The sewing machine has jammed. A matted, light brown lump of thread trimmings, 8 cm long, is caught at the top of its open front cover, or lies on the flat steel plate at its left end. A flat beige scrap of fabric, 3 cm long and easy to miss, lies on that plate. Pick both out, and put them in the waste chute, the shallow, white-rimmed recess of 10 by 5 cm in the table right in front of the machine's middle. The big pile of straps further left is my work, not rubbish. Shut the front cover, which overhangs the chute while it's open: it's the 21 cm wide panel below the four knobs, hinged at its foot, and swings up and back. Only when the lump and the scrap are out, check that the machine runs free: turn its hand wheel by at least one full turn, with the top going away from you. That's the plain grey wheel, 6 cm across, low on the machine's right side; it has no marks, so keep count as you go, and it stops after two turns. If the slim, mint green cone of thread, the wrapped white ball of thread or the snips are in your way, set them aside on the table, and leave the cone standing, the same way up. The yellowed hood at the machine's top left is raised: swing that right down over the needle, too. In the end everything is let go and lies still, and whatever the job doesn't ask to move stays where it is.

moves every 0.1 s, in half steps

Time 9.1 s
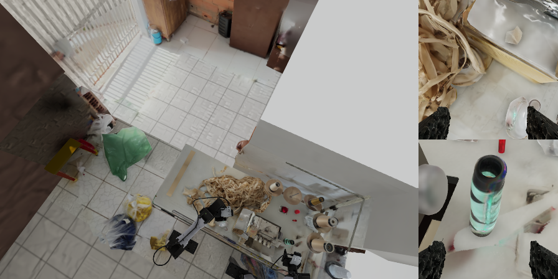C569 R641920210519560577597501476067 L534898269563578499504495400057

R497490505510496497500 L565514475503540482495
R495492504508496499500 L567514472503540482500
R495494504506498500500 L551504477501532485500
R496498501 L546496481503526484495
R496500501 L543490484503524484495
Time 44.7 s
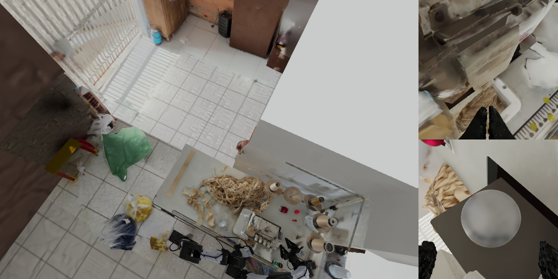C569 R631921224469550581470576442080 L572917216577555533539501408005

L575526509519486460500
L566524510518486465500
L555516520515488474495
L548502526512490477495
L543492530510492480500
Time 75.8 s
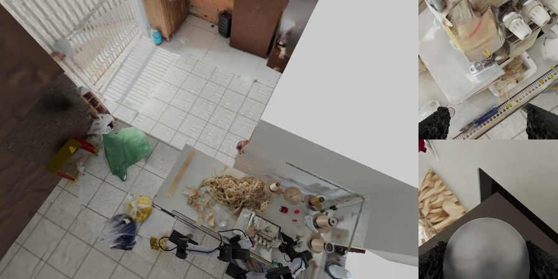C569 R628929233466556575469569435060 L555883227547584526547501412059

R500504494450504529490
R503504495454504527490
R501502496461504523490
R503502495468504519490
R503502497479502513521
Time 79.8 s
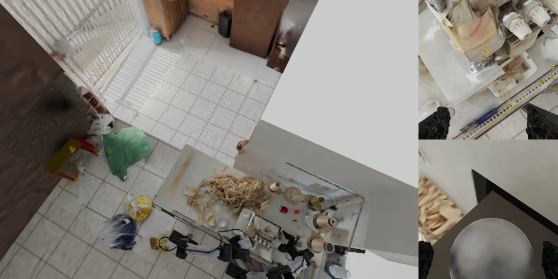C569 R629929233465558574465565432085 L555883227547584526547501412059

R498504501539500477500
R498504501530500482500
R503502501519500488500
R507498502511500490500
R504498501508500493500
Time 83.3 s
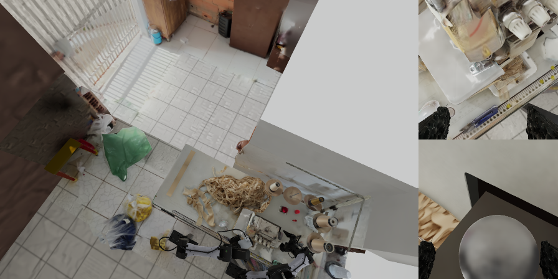C569 R630927234461567563463551422084 L555883227547584526547501412059

R500508506533500491500
R503504503541500483500
R508492506546500474500
R512484511551498469500
R513484513555498468500
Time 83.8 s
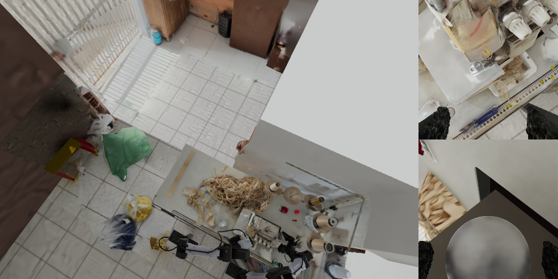C569 R629928233467553578467571438085 L555883227547584526547501412059

R512486511555498468500
R509488508551498469494
R511488507547498470494
R509490508541498472491
R504494507534498476494
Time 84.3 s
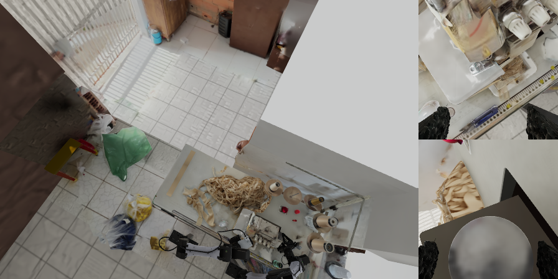C569 R629928233474533590479590461076 L555883227547584526547501412059

R502502506523498486477
R499508504512500492480
R501510504490500503484
R501504504477500514490
R501506504461500521490
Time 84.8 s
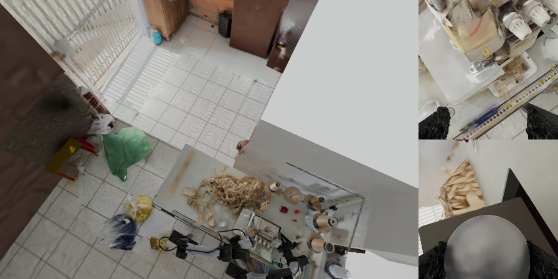C569 R628928233474532591482591463060 L555883227547584526547501412059

R503506501448500527490
R504508501441500532490
R504508499439500532490
R504508499440502530490
R504508499442502529490
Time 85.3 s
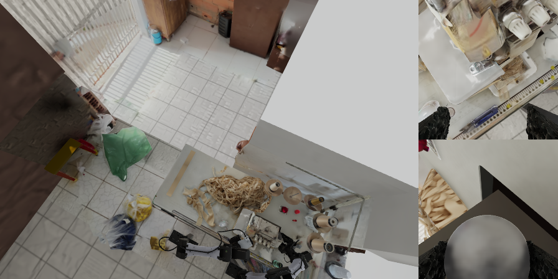C569 R628929233467555577468570436060 L555883227547584526547501412059

R504508499448500527490
R503508497450500527490
R504508499459500522490
R504508499466500519490
R504506501479500513521
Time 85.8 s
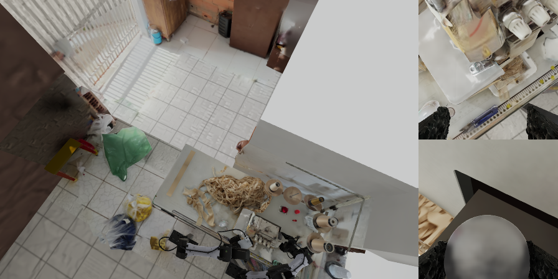C569 R628929233460567562461548422062 L555883227547584526547501412059

R505506503486500509521
R506504506506500498521
R502508506520500496507
R502508506532498490500
R506500504542498480500
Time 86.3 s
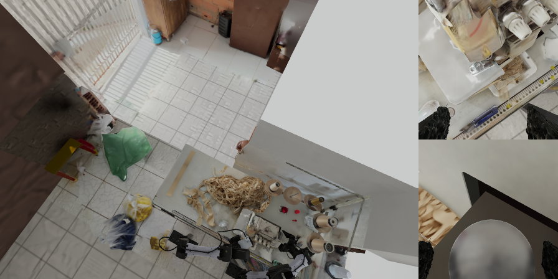C569 R629929233462562568462556427085 L555883227547584526547501412059

R508472487532498481500
R509450470522498484500
R509434455511504490500
R497430444504508499500
R487434447499518504500
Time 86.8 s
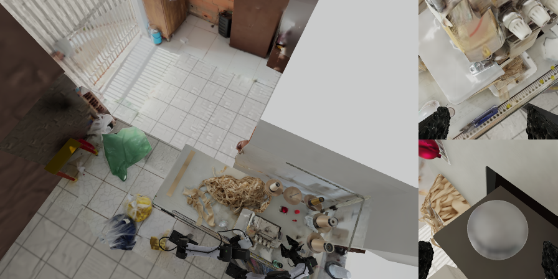C569 R633920226472557577467570436085 L555883227547584526547501412059

R481442456499528509500
R479450461498536513500
R488456464499542515500
R501474479499532511500
R508490491499520509500
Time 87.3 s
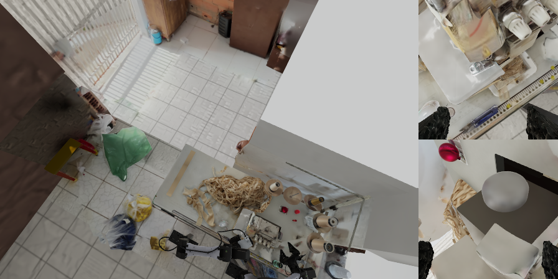C569 R629909218488556582455570445085 L555883227547584526547501412059

R509504501499508509500
R505510503497504509500
R503510503499504509500
R503510503499504509500
R503510503498502507500
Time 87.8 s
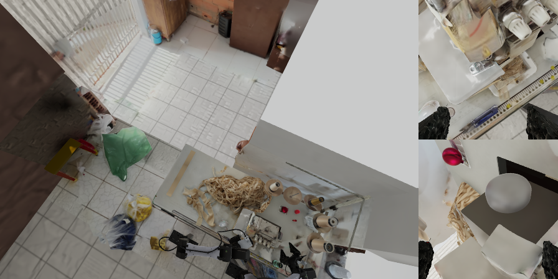C569 R630908218489556582452569446085 L555883227547584526547501412059

R503510501
R501510502
R501510502
R501508502
R502504499
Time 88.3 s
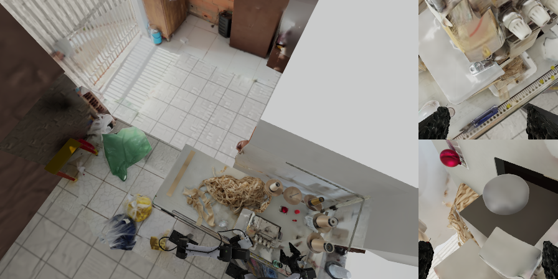C569 R630910218488556582450568446085 L555883227547584526547501412059

hold
hold
hold
hold
hold
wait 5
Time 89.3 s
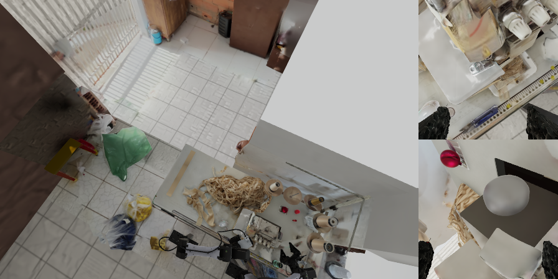C569 R631910218488556582450568446085 L555883227547584526547501412059

hold
hold
hold
hold
hold
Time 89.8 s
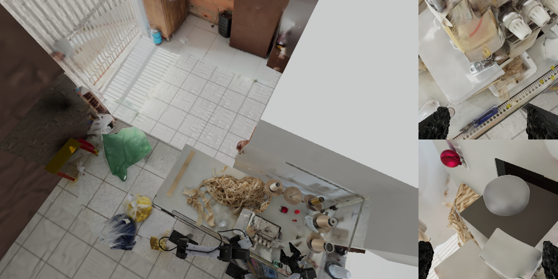C569 R631910218488556582450568446085 L555883227547584526547501412059

done
